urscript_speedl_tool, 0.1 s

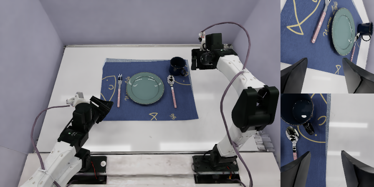R 306 701 569, -4 78 62, 100 0 7, 62. L -164 744 353, 19 49 85, 59 -75 30, 66. Camera 858, 0 87 50, 100 0 0

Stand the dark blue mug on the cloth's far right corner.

speedl(in_tool([0.000, 0.000, 0.000, 0.00, 0.00, 0.00]), a=5) # right
rq_move(87) # right
speedl(in_tool([0.000, 0.000, 0.000, 0.00, 0.00, 0.00]), a=5) # left
rq_move(77) # left
